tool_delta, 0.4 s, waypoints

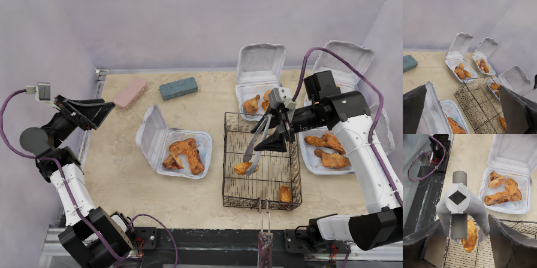R 109 647 354, -95 28 -10, -9 4 99, 49. L -301 609 457, 61 -13 78, 60 -57 -56, 87. Camera 986, -5 87 50, 100 5 0

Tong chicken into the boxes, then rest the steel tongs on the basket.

R503499500502503502476 L500500500500500500501
